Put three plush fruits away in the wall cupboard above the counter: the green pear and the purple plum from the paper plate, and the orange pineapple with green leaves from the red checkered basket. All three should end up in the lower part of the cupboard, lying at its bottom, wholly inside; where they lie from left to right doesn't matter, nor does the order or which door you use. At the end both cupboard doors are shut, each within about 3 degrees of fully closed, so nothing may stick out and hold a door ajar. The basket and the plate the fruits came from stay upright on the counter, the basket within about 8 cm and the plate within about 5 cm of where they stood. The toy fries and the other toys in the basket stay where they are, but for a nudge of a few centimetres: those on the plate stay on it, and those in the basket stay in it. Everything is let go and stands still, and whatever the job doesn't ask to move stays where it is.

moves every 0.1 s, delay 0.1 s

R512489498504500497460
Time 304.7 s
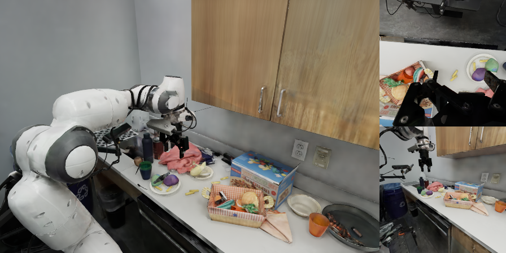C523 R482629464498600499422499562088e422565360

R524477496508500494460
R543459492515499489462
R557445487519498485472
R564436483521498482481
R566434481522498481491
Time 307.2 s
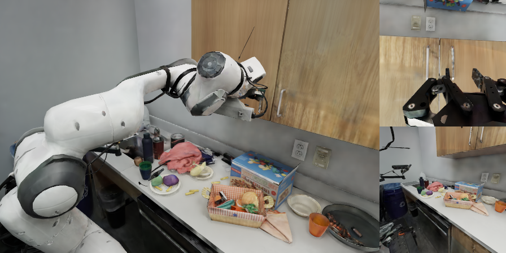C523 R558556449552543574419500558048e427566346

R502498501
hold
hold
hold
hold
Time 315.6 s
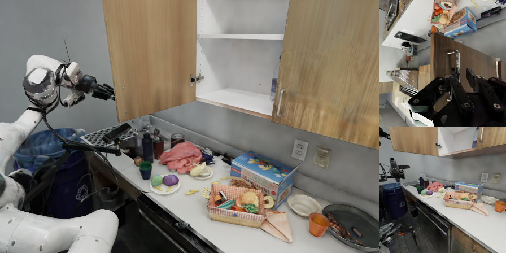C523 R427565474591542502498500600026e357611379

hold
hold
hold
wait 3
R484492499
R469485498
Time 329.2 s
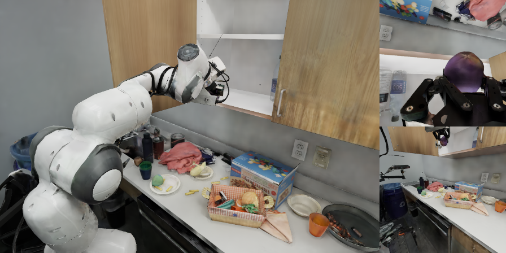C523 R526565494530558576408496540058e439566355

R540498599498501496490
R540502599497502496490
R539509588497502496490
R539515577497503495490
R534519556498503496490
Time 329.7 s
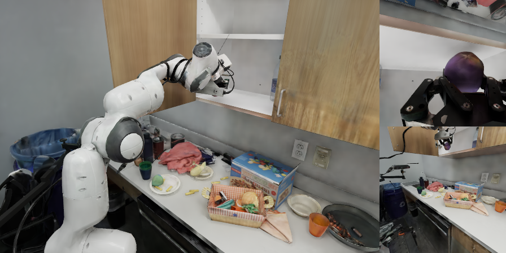C523 R535567528528559576407496537058e444572393

R527519538499502496490
R519509519500502498530
R513499506500502498530
R510494499500501499530
R508495497500501500524
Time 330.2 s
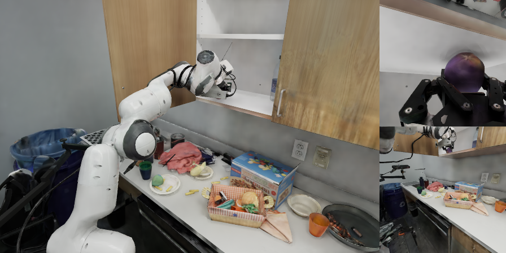C523 R541575541531559575408500538064e450582408

R508495496500501500515
R508495496501502500506
R506496497
R504498499
hold
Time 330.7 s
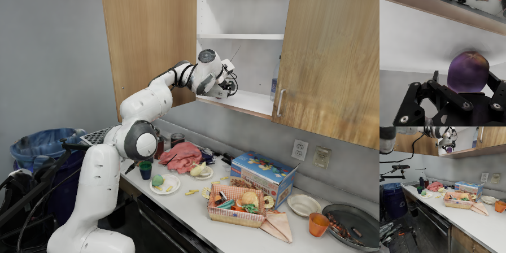C523 R543573540531559574408500539088e451583409

hold
hold
hold
hold
hold
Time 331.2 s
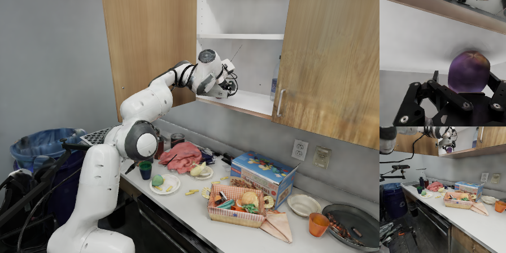C523 R543573540532559574408500539088e451583409

hold
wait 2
R495489486
R489479473
R484473448499500500500
R480473426497499501500
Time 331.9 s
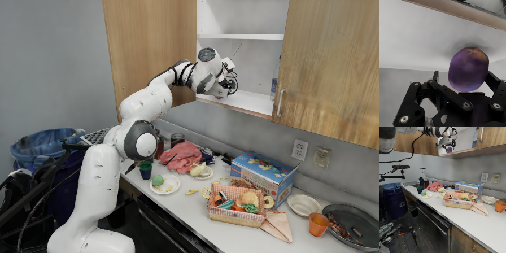C523 R543570538533558575408500540088e450581406

R480487408496498502500
R481503397495497504500
R481519393494497505500
R479528394494496506500
R472540400494495506500
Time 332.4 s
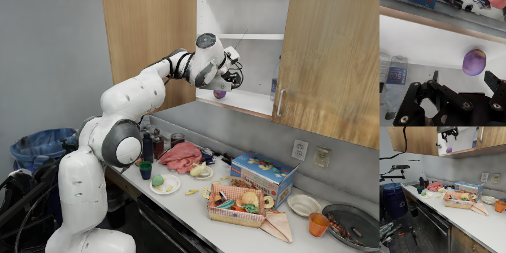C523 R544560507535560572410502543088e444569382

R466547407494495505500
R457562423495496505500
R452572437495497504500
R447586460496499502500
R444595476497501501500
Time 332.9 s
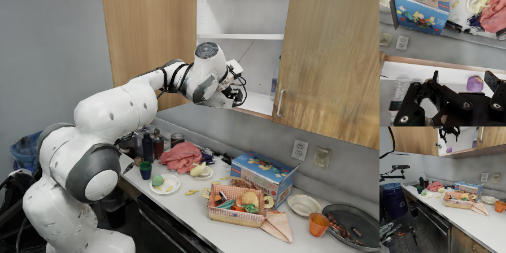C523 R538573477532566568410499543088e438566352

R443601493497502500500
R444603501498503500500
R446601506498503500500
R448599506498503500500
R450596506498504499500
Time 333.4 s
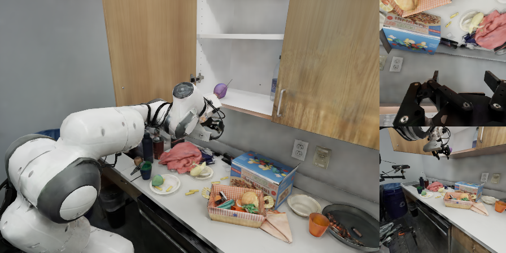C523 R521606478533569565412498547088e430567342

R451594506498504499500
R453594507497504499500
R454594509496504500500
R454593513495504501500
R454592516493505503500
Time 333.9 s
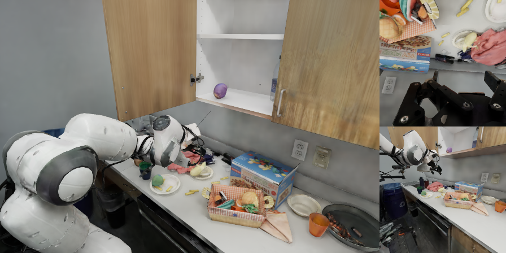C523 R505638483537571561415499553088e426566350

R452588523489505506500
R451584528487505508500
R447574536482501511500
R446566541479499513500
R447553539479489511500
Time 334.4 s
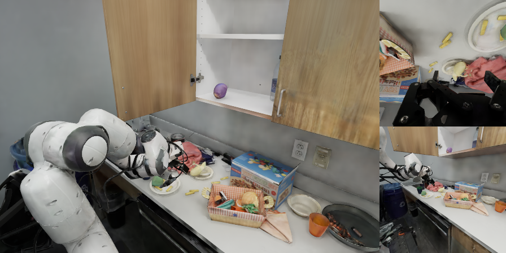C523 R485669493532582547419499558088e425565370

R449545535482480507500
R453537523487471504500
R454532513490465502500
R455526505493462500500
R455522501495461498500
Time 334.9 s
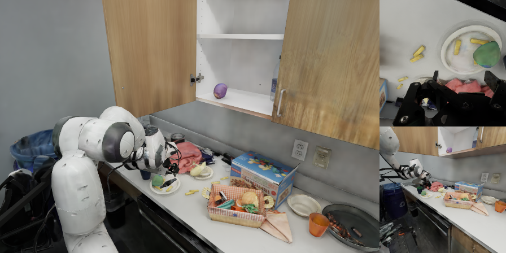C523 R470681505516591538408500540088e436567382

R458518499496463497500
R461516498498465497500
R468514497498471497500
R474513496498477498500
R482510495499484498500
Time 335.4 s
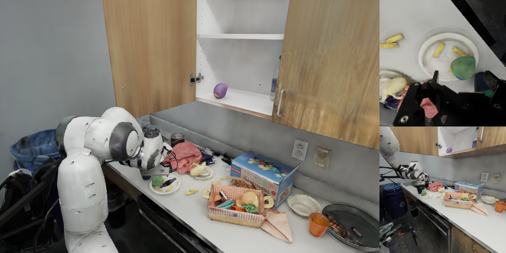C523 R456687506501593538400502497088e437568385

R488508495499490499500
R492507495499493499500
R493506495499495499500
R494506494499496499500
R494506494499496499500
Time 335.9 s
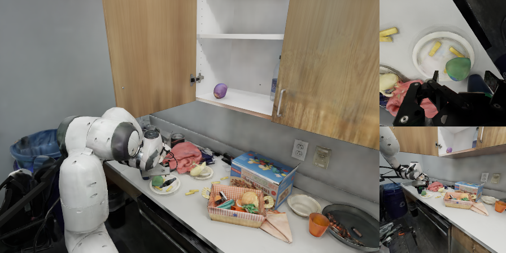C523 R454688507498593538401503489088e437568386

R494505494499497499500
R495504494
R497503495
R498501496
R500499498
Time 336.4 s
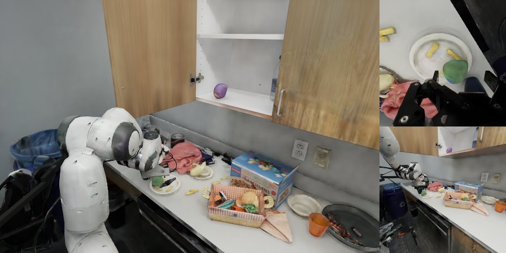C523 R452689506497593537401503486088e437568386

R501498499
R502498499
R502498499
R502498499
R502498499
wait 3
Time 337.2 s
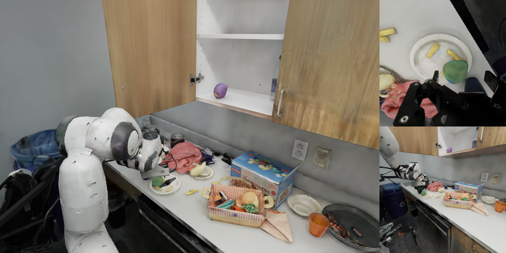C523 R453689505498593537401503486088e437568386

hold
hold
hold
hold
hold
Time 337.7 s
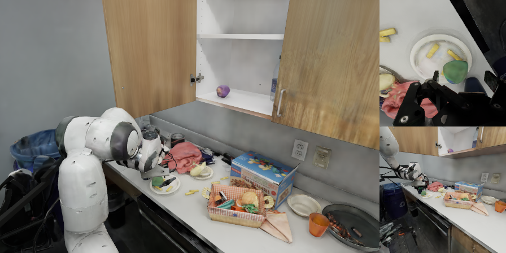C523 R453689505498593537401504486088e437569386

hold
R498511513499495500500
R498521525498490500500
R497534536498488501500
R498544544498490502500
R499545542499493503500
R499542538499496502500
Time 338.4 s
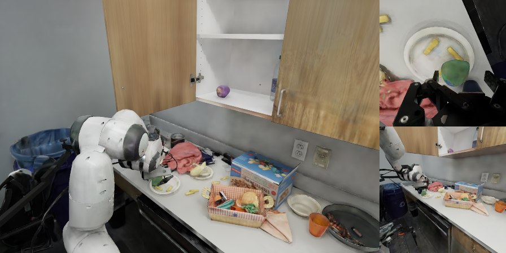C523 R452694510496594535403505477088e443571392

R499531528
R500521519
R500511512
R502505507
R502503506501500500460
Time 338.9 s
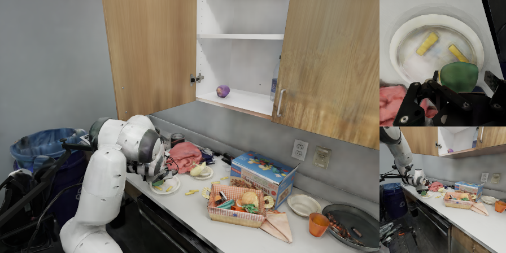C523 R451705517493594534403502474088e450578402

R503503506501500500460
R503503505500500500460
R502503504500500500460
R502504504500500500460
R502504504500500500460
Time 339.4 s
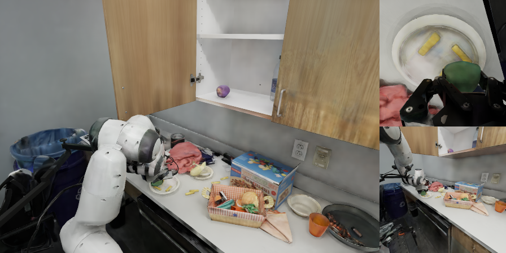C523 R451704517493594534403503474061e450578402

R503504504500500500460
R502503503500500500460
R502502502
R501502501
hold
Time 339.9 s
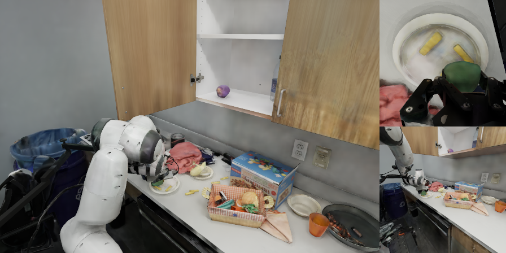C523 R451705518494594534403503474061e451579403

hold
R501485497
R502470495
R515457488501506501490
R528448479502511501490
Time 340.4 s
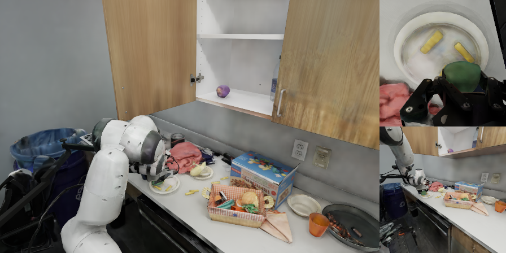C523 R452703519493593536403502475061e451578401

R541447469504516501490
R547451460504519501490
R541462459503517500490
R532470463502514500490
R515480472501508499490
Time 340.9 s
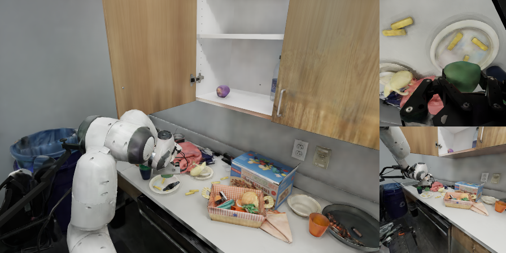C523 R467688515497591542400499495061e447572391

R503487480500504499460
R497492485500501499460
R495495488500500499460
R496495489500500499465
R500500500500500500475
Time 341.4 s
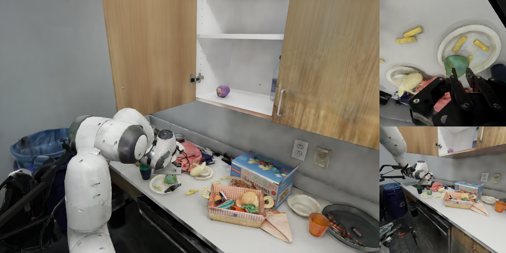C523 R471684510500590543400499503020e443570387

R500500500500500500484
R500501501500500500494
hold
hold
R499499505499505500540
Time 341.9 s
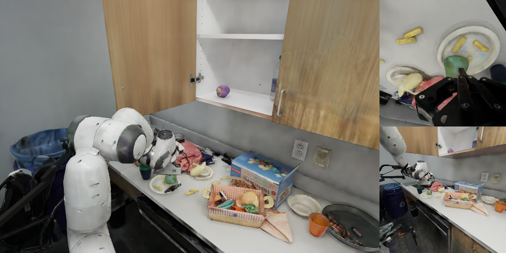C523 R471684509500590543400499503000e443569387

R498497509497509500540
R497495514496513500540
R495493518495515500540
R495493518495514501540
R496494517496513501540
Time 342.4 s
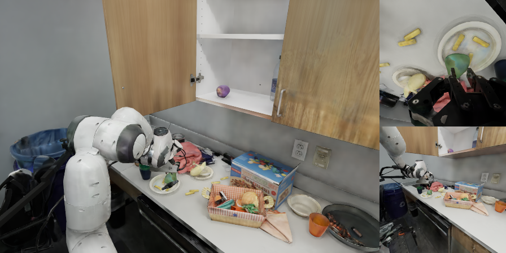C523 R470683512506591540401500514033e442570387

R499498513497509501540
R501501510498506501540
R501503507498503501534
R501503506498502501525
R501503505498501500516
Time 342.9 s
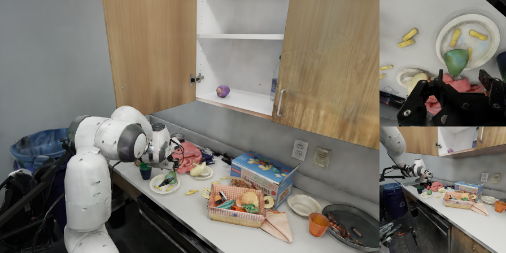C523 R470681514509592538403499523076e442570388

R500502505498501500508
R500502505
R500501504
R500501502
hold
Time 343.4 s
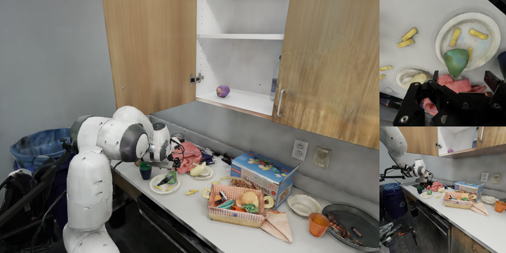C523 R470682516509593536403500524088e443571390

hold
hold
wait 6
R500513502
R501527506499499500500
R502543512
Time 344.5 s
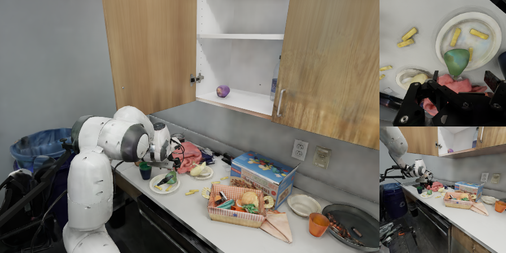C523 R470682516509593536403500524088e443571390

R502554518500498502500
R503553523
R503548526
R503539525
R502531524
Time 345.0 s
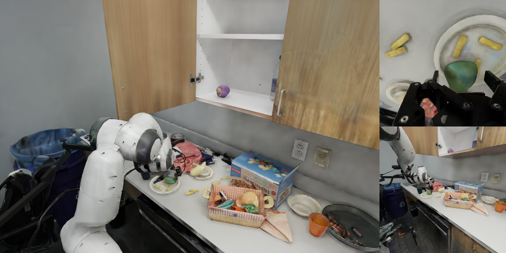C523 R471700518508594533403501522088e451577400

R501521518
R500514513
R500507508
R500502504
R500500504
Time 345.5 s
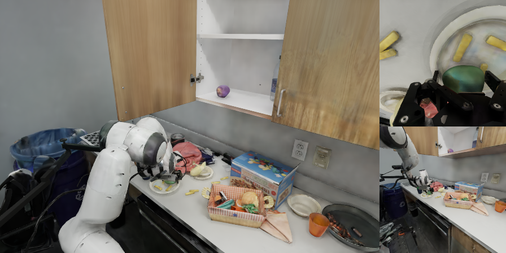C523 R471707522508594533402500522088e454582406

R500500504
R500500503
R500500503
R500500503
R499501502
R499501501
R499502500
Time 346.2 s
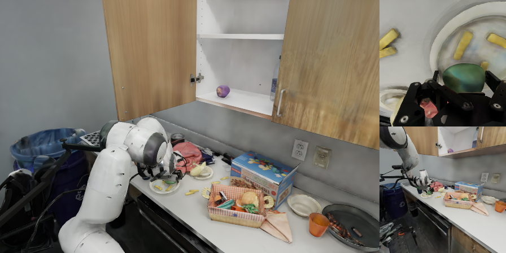C523 R471707523508593535403500522088e455582406

hold
hold
hold
hold
hold
R500499499499500500460
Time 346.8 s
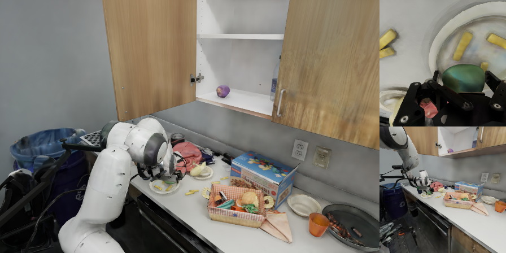C523 R471707523507593535402499522088e455583407

R500499500499500500460
R500499500499500500460
R500499500499500500460
R500499499499500500460
R500499499499500500460
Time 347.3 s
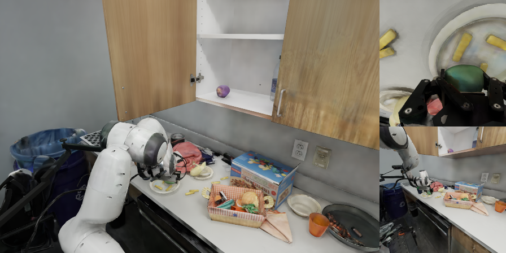C523 R471707523507593535402499522066e455583407

R500499499499500500460
R500499499499500500460
hold
hold
hold
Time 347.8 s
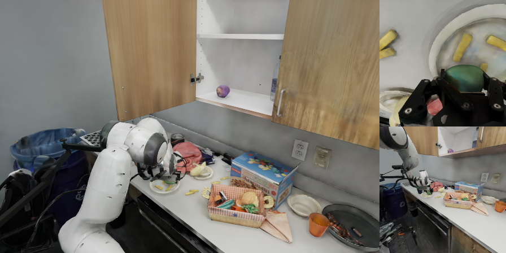C523 R471707522507594535402499522066e455583407

hold
hold
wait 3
R500489500
R500479500
R503467497
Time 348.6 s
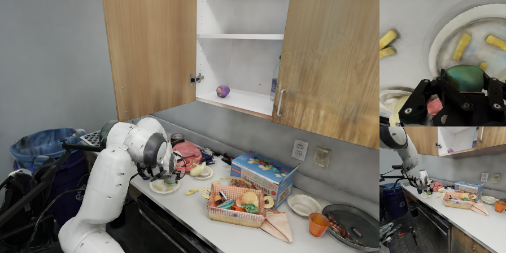C523 R471706523507594534403500522066e454582406

R507459494
R518454484
R526452474501500499490
R527460471
R524468470
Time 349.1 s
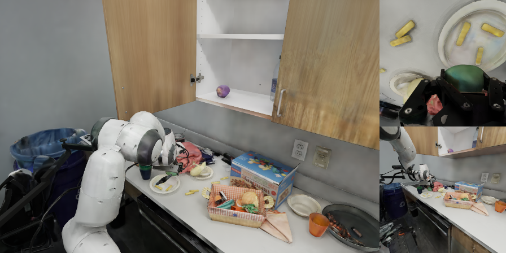C523 R476690521507593535403499523066e452576398

R513482477
R505492484
R500499490
R499502494
R500503495
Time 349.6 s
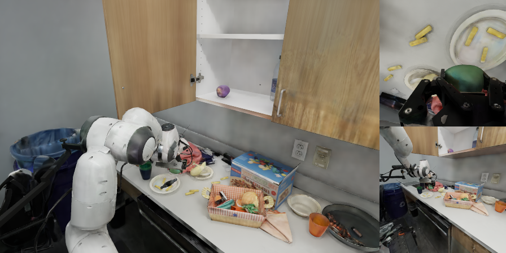C523 R480684515509593535403500523066e448572391

R502502496
R502501497
R502499499
hold
hold
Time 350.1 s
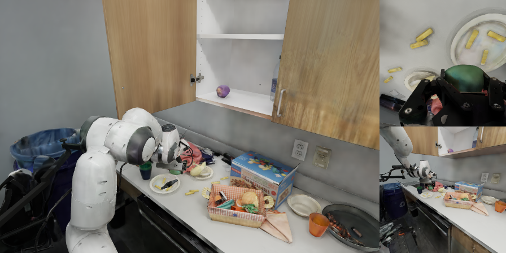C523 R480684514508594534403500523066e448572391

hold
hold
hold
hold
hold
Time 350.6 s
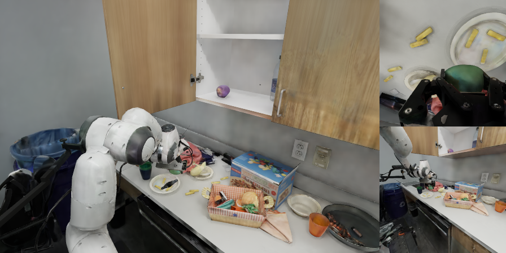C523 R480684514508593535403500523066e448572390

R510488497504505499490
R520475494507511497490
R534454486512517494490
R542437479515522493490
R544425473515523492490
R543419469514523492490
